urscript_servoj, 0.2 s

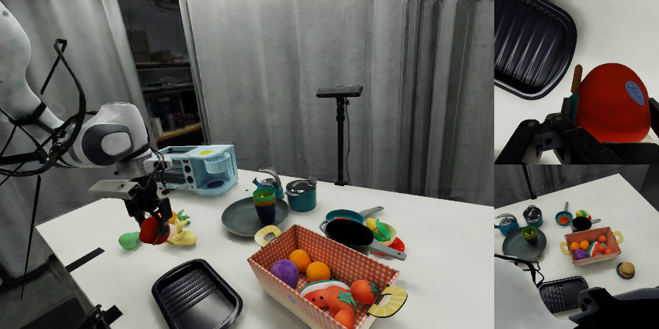R joints 13 0 7 -150 1 149 2, 398 155 138, -3 0 -100, -31 95 1, 74. Camera 175 -469 486, 67 67 -32, 66 -74 -15
servoj([0.2340, -0.0018, 0.1302, -2.6189, 0.0107, 2.6079, 0.0364])
rq_move(39)

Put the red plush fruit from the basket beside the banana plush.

servoj([0.3032, 0.1658, 0.1658, -2.5855, -0.0958, 2.7615, 0.1940])
rq_move(155)
